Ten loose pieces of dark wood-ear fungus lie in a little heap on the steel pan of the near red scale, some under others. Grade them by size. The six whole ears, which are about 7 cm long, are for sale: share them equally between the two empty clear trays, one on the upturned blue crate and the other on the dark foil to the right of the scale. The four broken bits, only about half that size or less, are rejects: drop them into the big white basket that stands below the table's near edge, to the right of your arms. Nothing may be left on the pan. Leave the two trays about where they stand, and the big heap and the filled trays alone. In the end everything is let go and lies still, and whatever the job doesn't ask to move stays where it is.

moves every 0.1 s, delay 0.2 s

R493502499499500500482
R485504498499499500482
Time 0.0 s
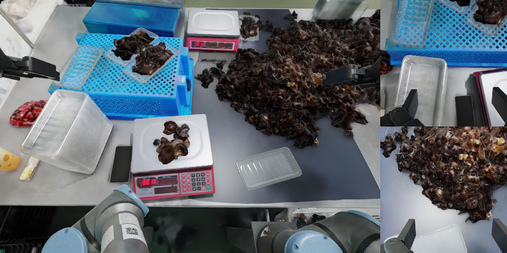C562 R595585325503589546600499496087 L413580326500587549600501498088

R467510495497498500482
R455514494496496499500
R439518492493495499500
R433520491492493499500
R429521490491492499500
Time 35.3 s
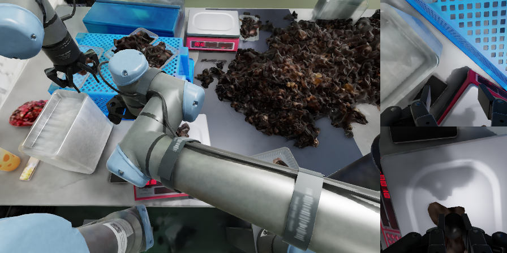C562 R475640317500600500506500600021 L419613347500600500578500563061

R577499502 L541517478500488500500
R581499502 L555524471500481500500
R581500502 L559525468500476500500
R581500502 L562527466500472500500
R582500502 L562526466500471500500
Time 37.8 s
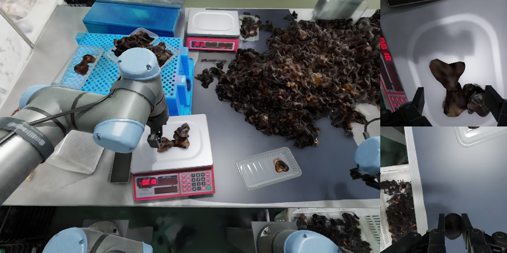C562 R644651279500600500507500600021 L478638315500600500511500599074

R546536442
R543540443
R537547443
R532551444
R523557446
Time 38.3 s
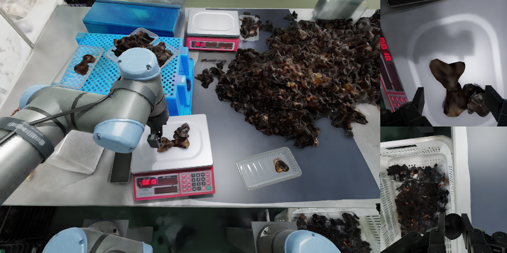C562 R665666253500600500507500600021 L478638315500600500511500599074

R518561449
R511561453
R509558457
R505543468
R503531478
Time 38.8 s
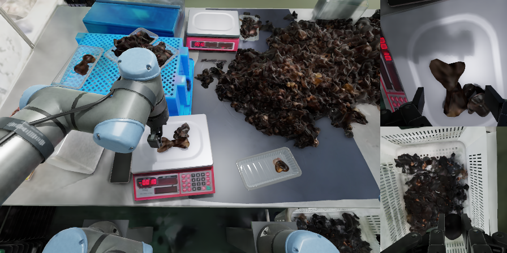C562 R673692231500600500507500600021 L478638315500600500511500599074

R501514490
R499507495
R499501499500500500524
R499501499500500500524
R499501499500500500524
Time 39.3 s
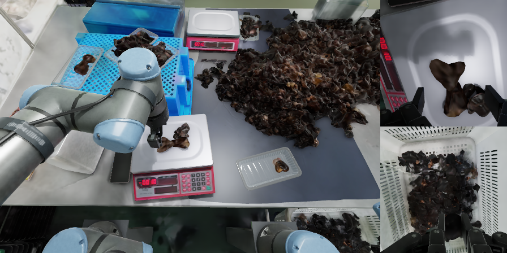C562 R674699226500600500507500600021 L478638315500600500511500599074

R499501499500500500518
R499501500500500500506
hold
hold
hold
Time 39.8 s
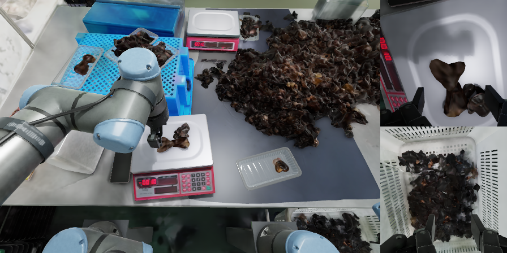C562 R674699226500600500507500600045 L478638315500600500511500599074

hold
R499494505 L499507498500507500500
R498487510 L498515496500514500500
R495470521 L498529495500524500500
R494459530 L497537495500528500500
R492446540 L498536497500520501500
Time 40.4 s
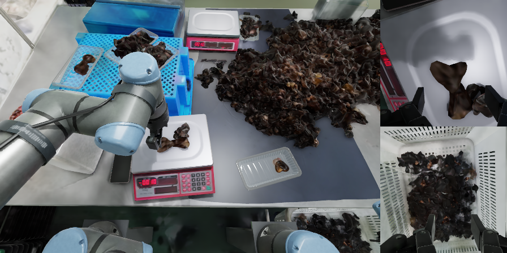C562 R673696229499600500507500600045 L477642314500600500526500597074

R491442544 L499530498500508501500
R485441548 L500521500
R480444550 L499518499
R472451553 L499512500
R467455554 L499510500
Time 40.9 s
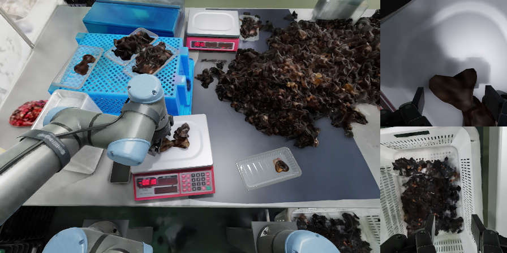C562 R667671248499600499507501600045 L477655314500600500542500591074

R461461554 L500505500
R458464554 L500503499
R454470554 L500501499500500500460
R452473554 L499501500500500500460
R449477553 L499501500500500500460
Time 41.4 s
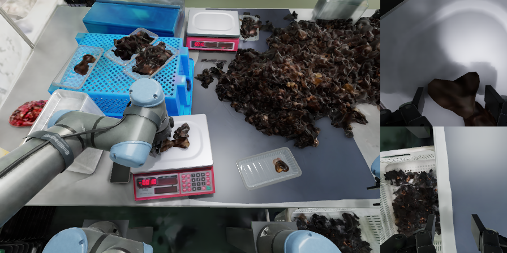C562 R650654272500600499507501600045 L477657314500600500542500591073

R448479552 L499500500500500500460
R445482551 L500501499500500500460
R444483550 L500500500500500500460
R441484548 L500497500500500500460
R440485545 L500494500
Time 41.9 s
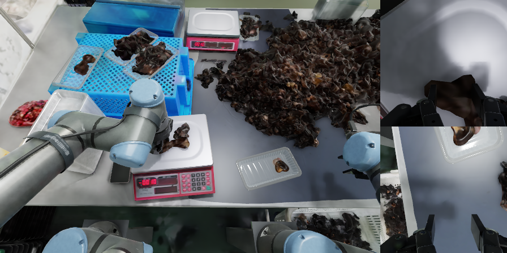C562 R626645296500600499507501600045 L477657313500600500542500591045

R437487541 L500488500
R435487538 L500484501
R431489532 L500471501
R429490528 L500461501
R426494517 L500461501
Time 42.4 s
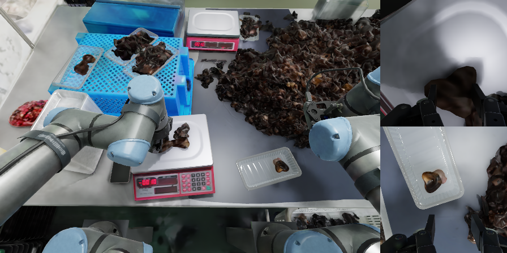C562 R598640314500600500507500600045 L477652313499600500542501591045

R425495510 L500470501
R429497502 L500485501
R435498500 L500493501
R453499498
R466499499
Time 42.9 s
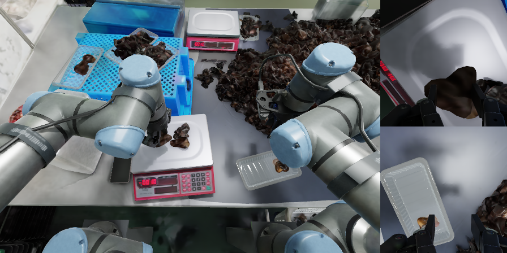C562 R566638319500600500507500600045 L477640313500600500542500591045

R485499500
R493499500
hold
hold
R491499502500506500522 L494495505
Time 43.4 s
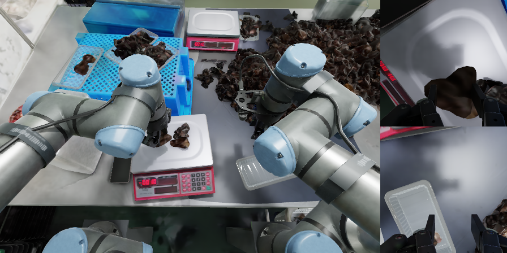C562 R557638319500600500506500600045 L477640314500600500542500591045

R482499503500512500522 L488491510
R466499506500527500522 L473482521
R457499507500538501511 L464475529
R453499508500547501500 L452468539
R457499508500547500500 L449466541
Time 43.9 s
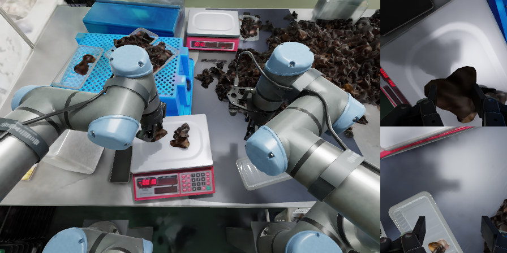C562 R548638320500600500534500594067 L469635320500600500542500591045

R461499507500547500500 L444467544
R462499507500547500500 L444469544
R464500506500548500500 L441473544
R464500507500548500500 L440476544
R464500507500548500500 L438481544
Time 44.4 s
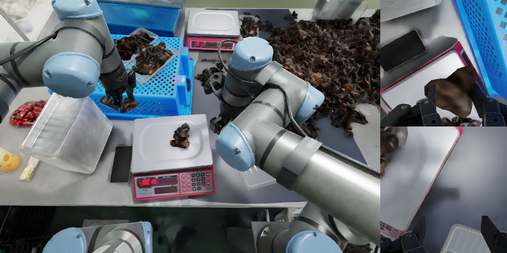C562 R530638323500600500589500546067 L445620340500600500542500591045

R463499507500547500500 L438484545
R461499507500547500500 L436489544
R460499507500547500500 L436492544
R456499508500547500500 L435499542
R453499508500547500500 L435502542
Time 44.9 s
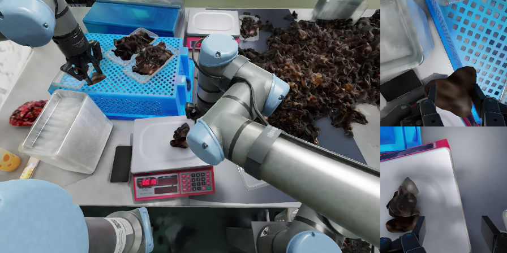C562 R513638326500600500596500473067 L416613360499600500542500591045

R460500507500535500500 L434510542
R469500505500524500500 L435514542
R484500503500510500500 L443532537
R492500501500505500500 L451546532
L472557518
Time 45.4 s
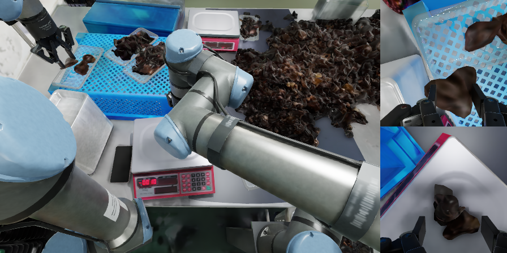C562 R497638329500600500571500429067 L387617379499600500542500591045

L487556508
L500543500
L500531500
L501517499
L501513499
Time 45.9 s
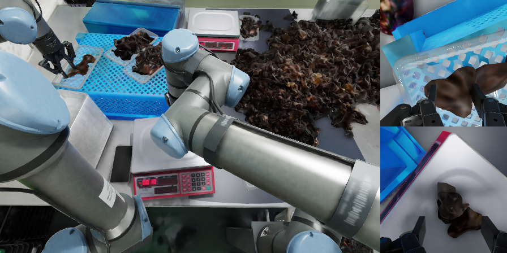C562 R497638329500600500570500429067 L380637384499600500542500591045

L501507499
L501505499
L501503499500500499516
L501502499500500499516
L500502500500500499516
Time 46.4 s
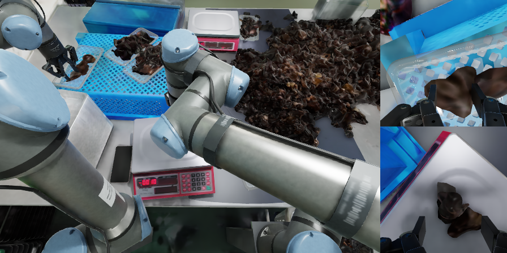C562 R497638329500600500570500429067 L380640384500600500542500591045

L501502499499500500510
L501501499
L501500500
L500500501
hold
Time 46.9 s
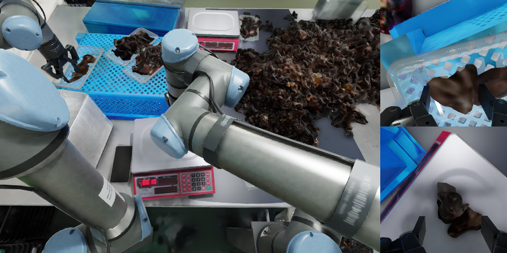C562 R497638329500600500570500429067 L380641384500600500542500591061

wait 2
R501506500500496500500 L500494500
R501513499500493500500 L500488500
R502527498500488500500 L500472500
R502536498500486499500 L500460500
R502535499500490499500 L500452500501500500527
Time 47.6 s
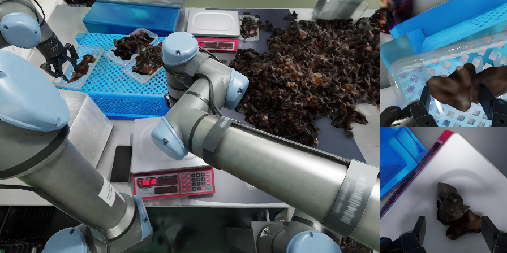C562 R497641329500600500575500434067 L380637384500600499542501591061

R501527500500495500500 L500453500501500500527
R501519500 L500463500501500500526
R501516499 L499472500500500500513
R501511500 L499487499
R501509500 L499492500
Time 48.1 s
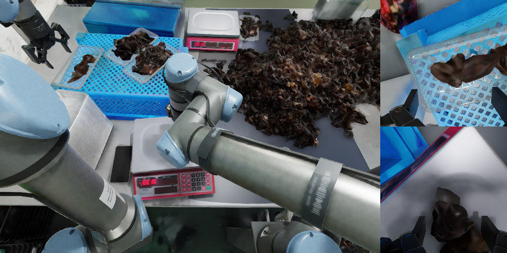C562 R497653329500600500581500442067 L380620384500600500542500591088

R500505500
R501503500
R501501500500501500460
R501501500500501500460
R501501500500500500460
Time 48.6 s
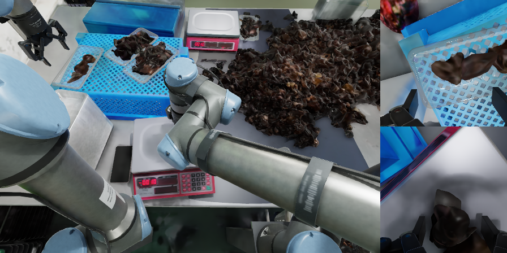C562 R497655329500600500581500442067 L380618384501600500542500591088

R501500500500500500460
R501500500500500500460
R500500500500501500460
R500497500500500500460
R500495500
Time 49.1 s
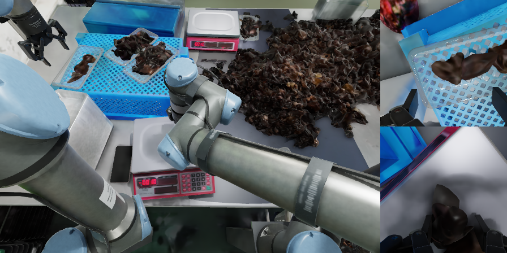C562 R497656329500600500581500441052 L380618384501600500542500591088

R500489500
R499485500
R499473500
R499464500
R499464500
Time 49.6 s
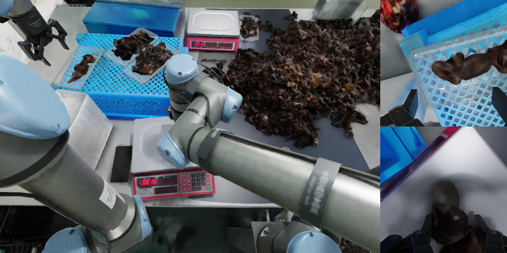C562 R497651329500600500581500441052 L380618384500600500542500591088

R499471500
R500485500
R499492500
hold
hold
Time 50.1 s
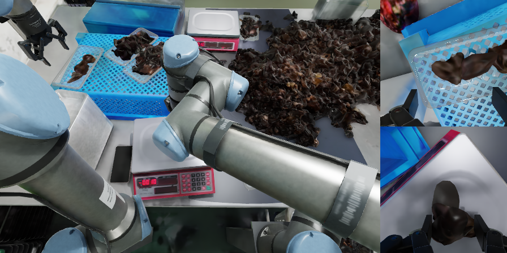C562 R497641329500600500581500441052 L380618384500600500542500591088

hold
R508499497
R516499494
R537501487500498500490
R550502483
R566502477500496500490
R571502475500496500490
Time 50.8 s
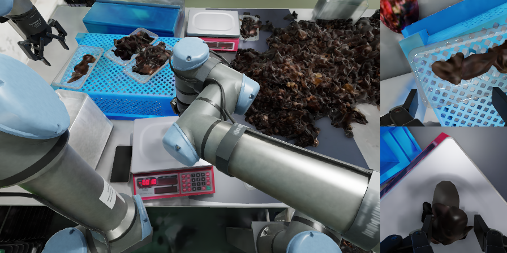C562 R508641325500600500582500443052 L380618384500600500542500591088

R575502473500494500490
R575503474500494500490
R574505474500494500490
R575508474500495500490
R574513473500495500490
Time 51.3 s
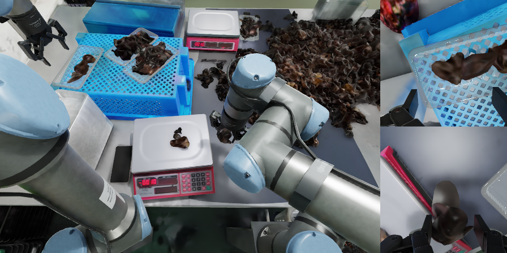C562 R541642313500600500586500450052 L380618384500600500542500591088

R573516473500495500490
R569526475499495500490
R567533476499496500490
R552550482500497500490
R539561486
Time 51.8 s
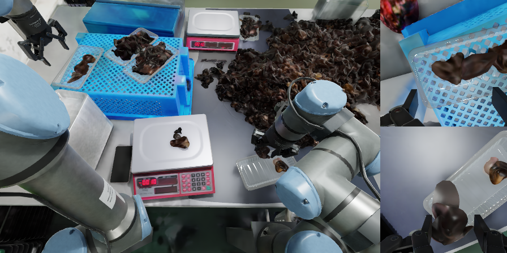C562 R573651302500600500590500456052 L380618384500600500542500591088

R518564493
R508559496
R500542499
R501530499
R501515500
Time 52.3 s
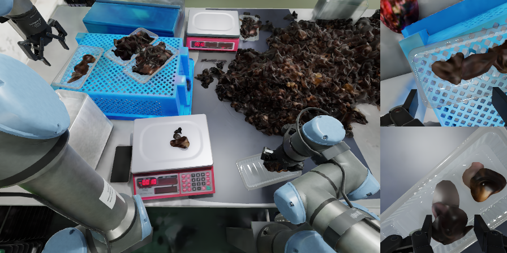C562 R582676298499600500590501457052 L380618384500600500542500591088

R501512499
R501506499
R501503499
R500501500499500499516
R500501500499500499516
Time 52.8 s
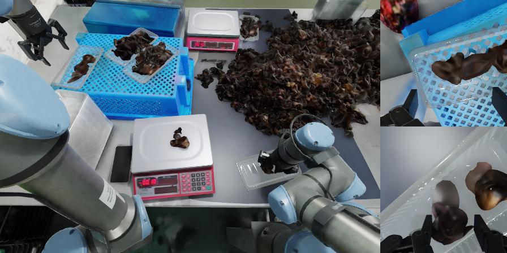C562 R582680298499600500590501457052 L380618384500600500542500591088

R500501500500500500516
R501500499500500500514
hold
hold
hold
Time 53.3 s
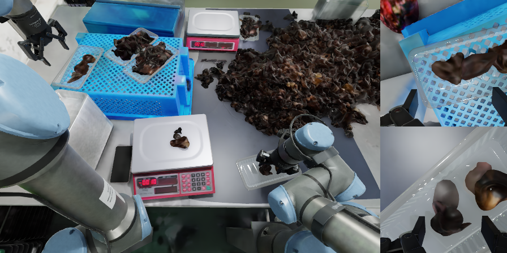C562 R582680298500600500590500457068 L380618384500600500542500591088

hold
R499492501
R498483502
R496462503
R495448503
R484435506501498500516
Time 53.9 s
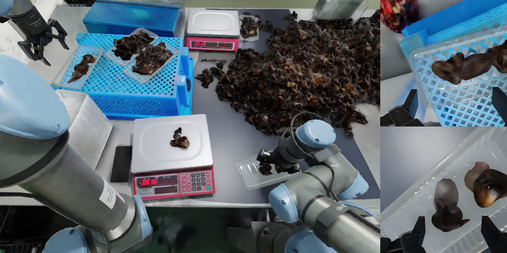C562 R582675298500600499590499457068 L380618384500600500542500591088

R475434507500497500516
R455442510500493500516
R444452511500490500505
R431467512500486500500
R429474513500485500500
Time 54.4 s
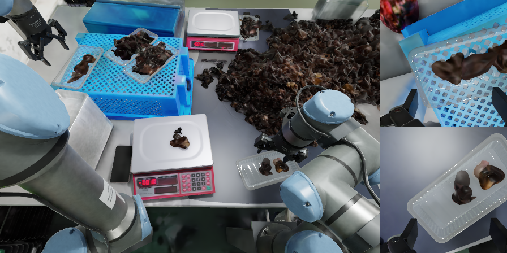C562 R567648302500600500593500464084 L380618384500600500542500591088

R427484513500484500500
R425488513500483500500
R424493513500483500500
R424494513500483500500
R424496512500484500500
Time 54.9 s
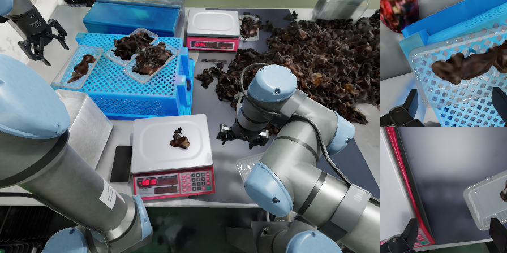C562 R534640308500600500599500489084 L380618384500600500542500591088

R424496512500485500500
R429497512500487500500
R435498511500490500500
R453499508500493500500
R466499505500496500500
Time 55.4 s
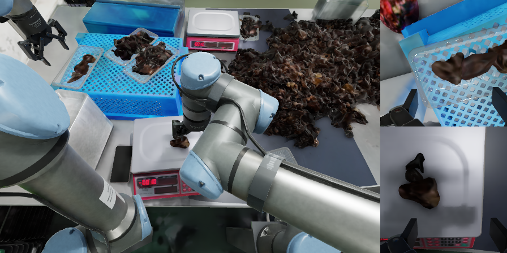C562 R502638314500600500599500511084 L380618384500600500542500591088

R485499503
R493500501
hold
hold
R500508501499497499500
